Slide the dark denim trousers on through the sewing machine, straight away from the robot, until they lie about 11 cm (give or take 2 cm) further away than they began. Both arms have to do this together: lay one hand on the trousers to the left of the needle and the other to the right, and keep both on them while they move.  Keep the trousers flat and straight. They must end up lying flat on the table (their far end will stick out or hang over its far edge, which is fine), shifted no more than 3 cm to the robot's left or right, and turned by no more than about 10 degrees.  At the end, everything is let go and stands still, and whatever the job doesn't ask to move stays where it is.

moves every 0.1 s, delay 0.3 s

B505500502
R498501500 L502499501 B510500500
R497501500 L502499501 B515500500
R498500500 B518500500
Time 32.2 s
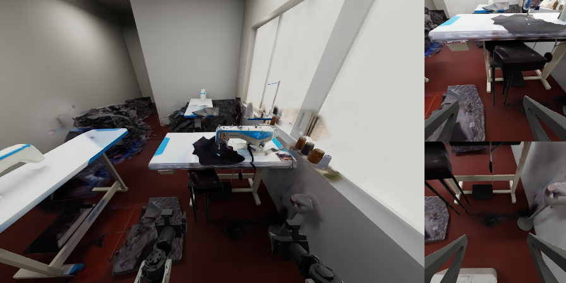C533 R573660305500564577600500500089e570639156 L451658327500537593600499501090e459647168 E500533

B520500500
B520500500
B520500500
B520500500
B520500500
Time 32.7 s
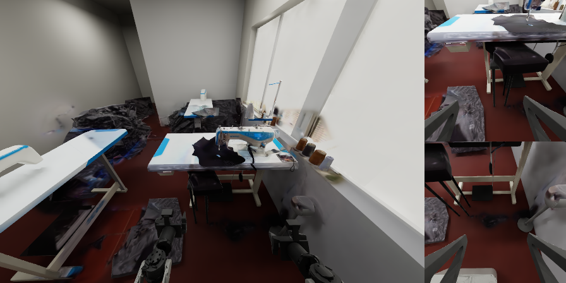C533 R570662307500564577600500500089e567642158 L448660330500537593600499500090e455649171 E500533

B520500500
B520500500
B520500500
B520500500
B520500500
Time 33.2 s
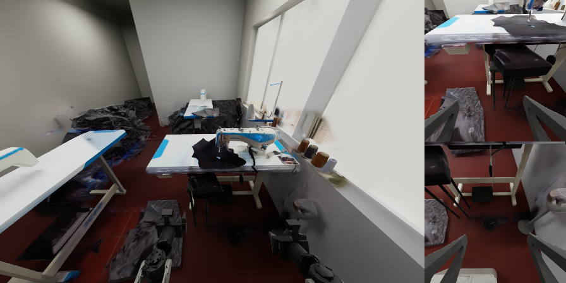C533 R572656308499564577600500501089e570636158 L450654329499537593600499501090e459643170 E500533

B520500500
B520500500
B520500500
B520500500
B520500500
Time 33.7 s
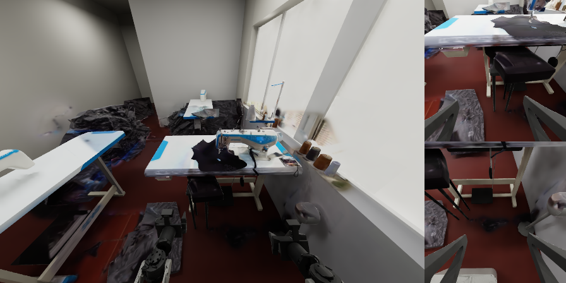C533 R578660305499564577600500501089e576640155 L456658326499537593600499501090e464647167 E500533

B520500500
B520500500
B519500500
B519500500
B519500500
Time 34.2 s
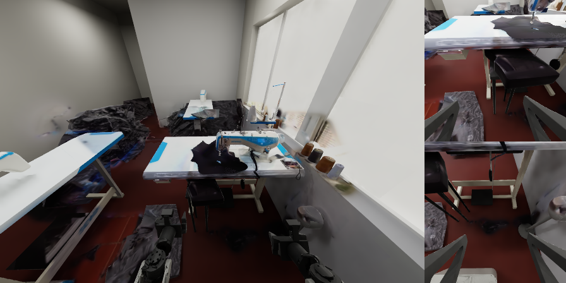C533 R573659307501564577600500499089e569639158 L452658331501537593600499499090e458646171 E500533

B520500500
B520500500
B520500500
B520500500
B520500500
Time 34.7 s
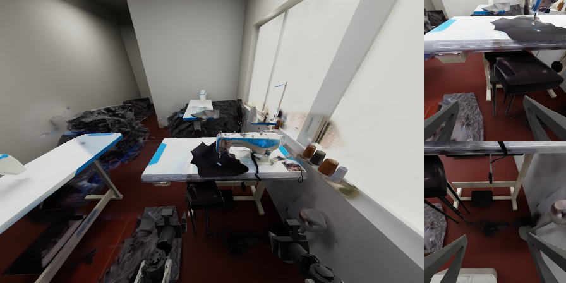C533 R575661307499564577600500501089e574641157 L454660328499537593600499501090e462648169 E500533

B520500500
B520500500
B520500500
B520500500
B520500500
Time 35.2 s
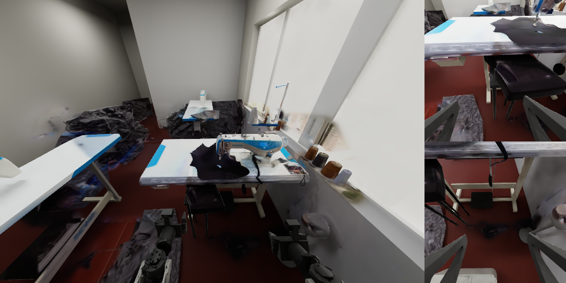C533 R574659309499564577600500501089e572639159 L452658330499537593600499501090e461646171 E500533

B520500500
B520500500
B520500500
B520500500
B520500500
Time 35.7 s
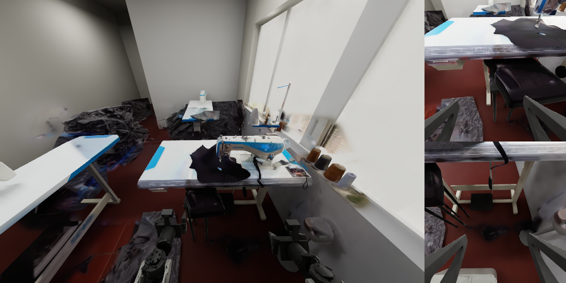C533 R575662309500564577600500500089e573642160 L454660331500537593600499500090e461649172 E500533

B520500500
B520500500
B520500500
B515500500
B510500500
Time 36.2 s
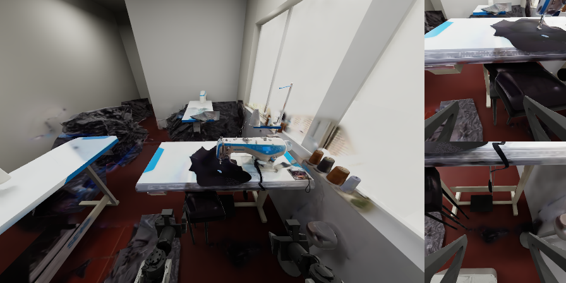C533 R578657310499564577600500501089e576637160 L456656331499537593600499501090e465644172 E500533

B505500500
hold
hold
hold
R496495509501500500493 L503496508500500500492
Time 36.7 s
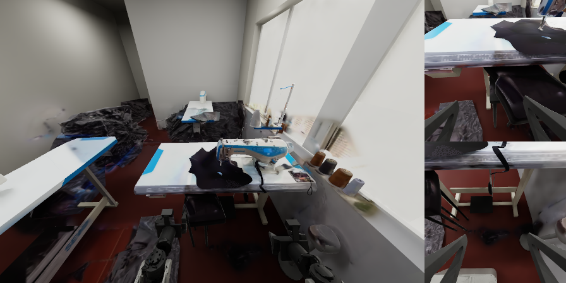C534 R576661306499564577600500501089e574642157 L454660327499537593600499501090e463649168 E500533

R492490518502500500493 L507491516499500500492
R487485529503500500479 L511487525499500500479
R486485533503500500483 L514485529500500500484
R485485535503500500493e499519537 L514486530499499500492e499512535
R485487535503500500485e500517537 L515489530499499500484e498511535
R483489535503499500484 L517490530499500500484
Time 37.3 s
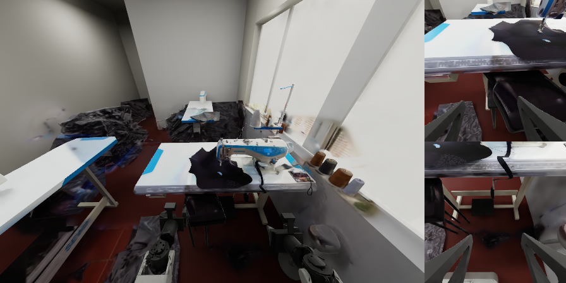C534 R572658313498562578600500502068e573645164 L457657333499538592600499501069e463651175 E500533

R483490534503500500492 L515491530499500500492
R483491534503500500485 L516492530499500500484
R482493535503500500484e495511535 L517494531499500500484
R482494535503500500492e498509535 L518495530499499500491e502505535
R482495535504500500485 L517496530499499500485e500504535
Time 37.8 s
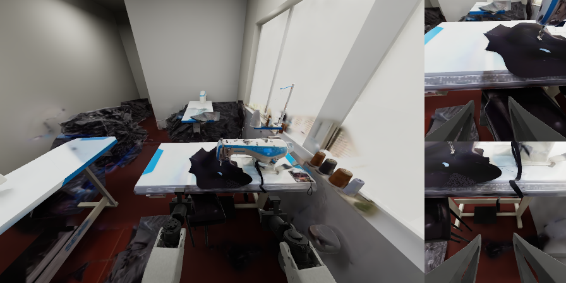C534 R563653329498559581600500502044e571653181 L464652347498540591600499502044e465656192 E500533

R483496535504500500484 L518496530499501499485
R483497534503500500492 L515498531499500500491
R482497535503500500486 L514499531499499500486
R482498535503500500486e501504535 L516500531499499500486e503499534
R483499535503500500500e504503535 L518500530e500499534
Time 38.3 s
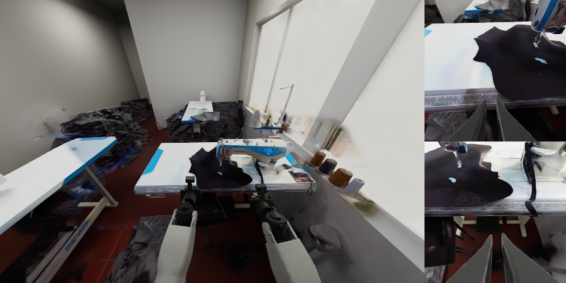C534 R554651345498555584600500503014e567657197 L473651362498542591600499502015e467658208 E500533

R484500536503499499500 L516502531498501500500
R489503537503500499500 L511503532
R488503534 L509503530
R490501522 L509501519500499499500
R492500518502500500500e509500518 L506502516e492498518
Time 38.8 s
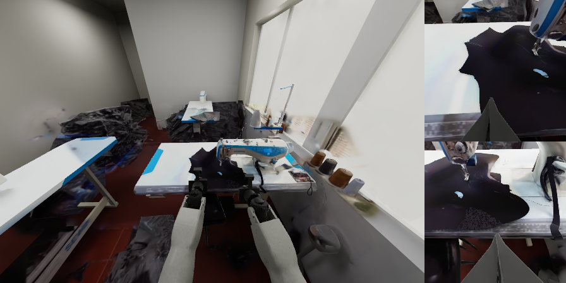C534 R545652361497551586600500503000e565658212 L480653377497545589600500503000e469657223 E500533

R496502518e513500517 L505504515499500499500e488498518
R497506518501499499500 L504504516
R503502517 L496501515
R499501513502501500500 L500502511
R499502510 L501502509e491498511
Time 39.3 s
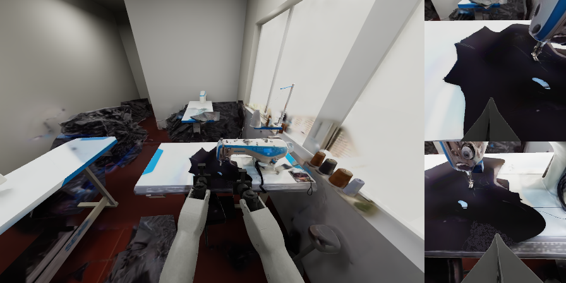C534 R540654372496549587600501504000e566658222 L484655386498547588600499503000e469656233 E500533

R499503508e511499509 L501502507500499500500e489498510
R499502508e514499510 L500501508
R499500509 L498501508
R504501509501500499500 L500502507
R502501506 L500501505
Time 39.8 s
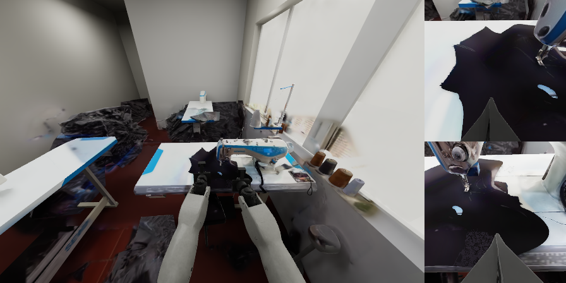C534 R539655377497548588600501503000e567657227 L484656390497547588600499504000e466655238 E500533

R502501503 L501500503e493499505
Le493499504
L499499501
hold
hold
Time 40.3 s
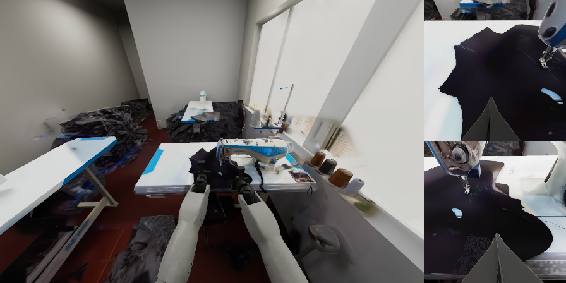C534 R539656379497547588600500503000e569657230 L484657393496547588600499505000e465654240 E500533

hold
R502507502 L502507503
R504514503 L504513506
R504513502 L503511504
R504512501 L503509503
R502512501 L502509503e493499504
R502513500 L503509503e492499504
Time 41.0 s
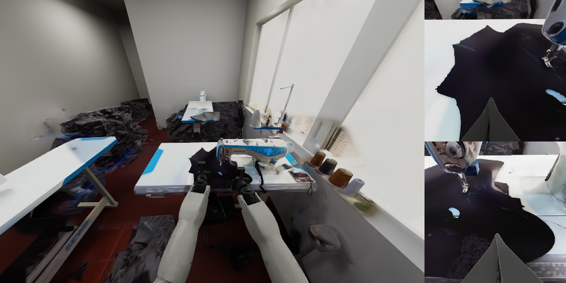C534 R540658380497547588600500503000e570657230 L483660394496547588600499505000e464654241 E500533

R501509499e508500499 L501506501
R500507499e508500499 L497505501
R501508499 L497505501
R501507500 L498506500
R500507499 L499506500
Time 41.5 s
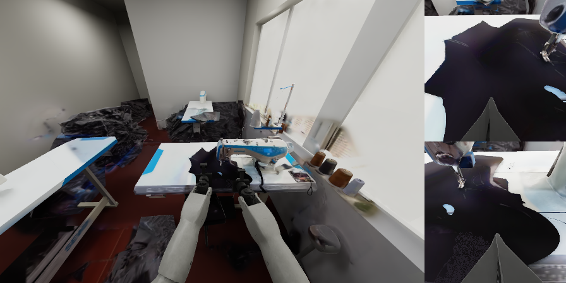C534 R541662381497547588600500503000e572657230 L486664395497547588600499504000e463654242 E500533

R499508499 L499509499
R499508499 L499510499
R499507499 L498508499
R499506498 L498507499
R499505498 L498506499
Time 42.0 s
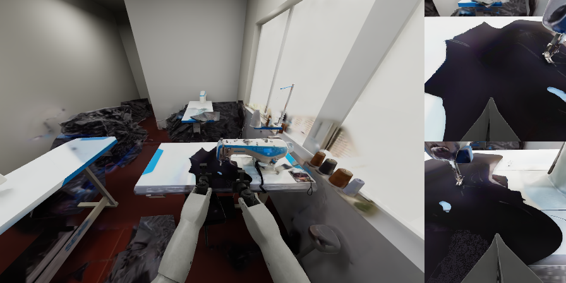C534 R541665381497546589600500503000e573657230 L486665395496545589600498505000e463654242 E500533

R500505498 L498506499
R500505498 L498507498
R500505498 L499507498
R500504498 L498506498
R500504498 L499505498
R500504498 L499505499
R500504498 L499505499
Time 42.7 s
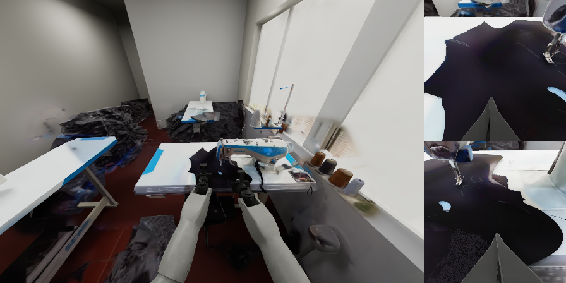C534 R541665381497546589600500503000e573657230 L486665396497545589600498504000e463654242 E500533

R500503499 L499505499
R500503499 L499504498
R500503499 L499504498
R500502499 L499504498
R500502499 L499505498
R500503504 L499504503
R500502509 L499503508
R500502520 L499504518
R500502528 L500504526
R500501532 L500504529
R500502532 L500505529
R500502531 L500505528
R499502527 L500505525
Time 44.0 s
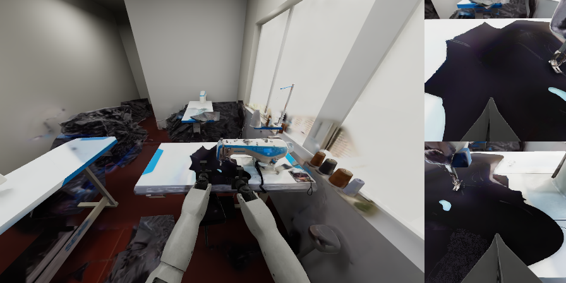C534 R541665389497546589600500503000e572656237 L485665404497545589600499504000e463651249 E500533

R499502520 L500505517
R500501516 L501505513
R500502514 L501505511
R500502513 L501505510
R500502511 L501505508e497495510
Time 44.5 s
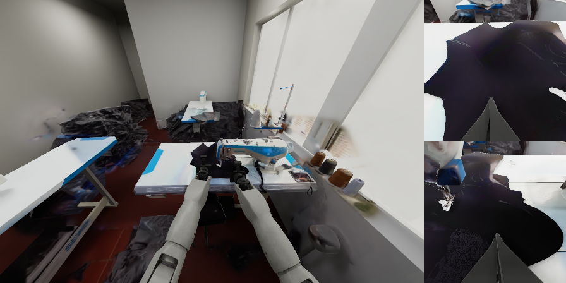C534 R540665401498546589600499503000e570652248 L485665416496545589600499504000e464646261 E500533

R500502507 L501506504e495496507
R500502506 L499505504
R499502507 L499505505
R499502508 L499505506
R500502509 L499505506
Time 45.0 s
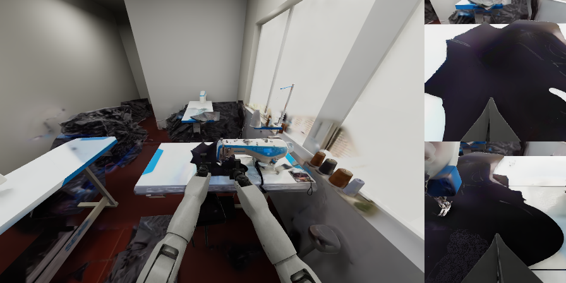C534 R540665406498546589600499503000e569651253 L484665421497545589600499505000e464644266 E500533

R501501506 L500505503
R501502502 L501505500
L501505498
L501505498
L501505498
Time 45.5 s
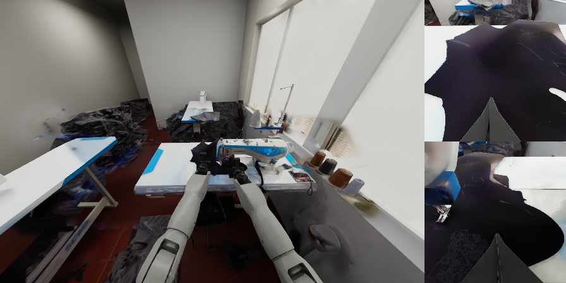C534 R540665409497546589600500504000e568650256 L484665424497545589600499504000e464642268 E500533

L501505498
L501505497
L501505497
R501492501 L501496498
R501484500 L501487498
R500477499501500500518 L502480496499500500518
R500470499503501500518 L503474496500500499518
R500465488503501501540 L503470486501500499540
R500461478504500502534 L502467476502500499534
R500466471504500501540 L503475467502501499540
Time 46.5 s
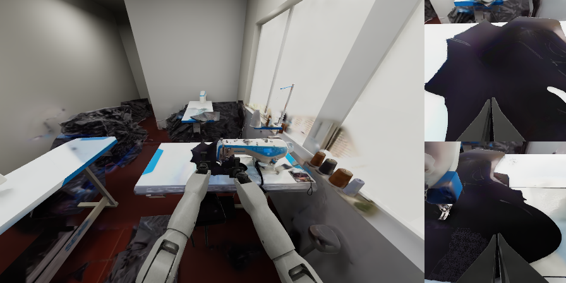C534 R540664407497549587600499504010e569650255 L484663422496548587600500504010e464643267 E500533

R501476470503501501536 L502484466502500499537
R502480474503501501523e510507479 L501488470501500499525
R501482481504501501508e511504485 L502489478501500499509e492508483
R503482487504500500511 L501488483502500499511e491506488
R502481490504500501510 L499487487502500500510
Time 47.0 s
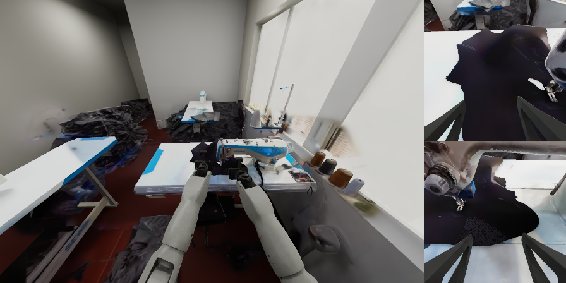C534 R540654394497550587600499504076e570653246 L485653409496548588600500504076e462648258 E500533

R501482491504501501506 L502488488502500500506
R501484493504501501500 L504492489
R500485495503501501500 L504492491
R500484497503500501500 L504491492
R500483498504501501500e510500500 L503490493e492501497
